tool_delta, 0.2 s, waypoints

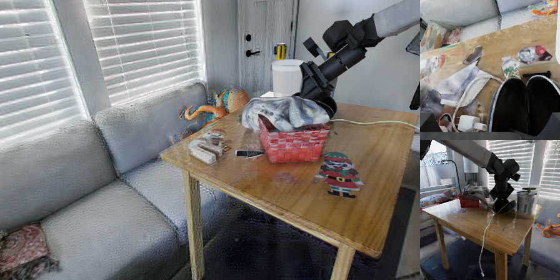R 264 277 703, -73 65 21, 57 40 72, 49. Camera 328, -3 47 88, 100 7 0

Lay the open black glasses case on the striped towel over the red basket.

R503503509497502501501
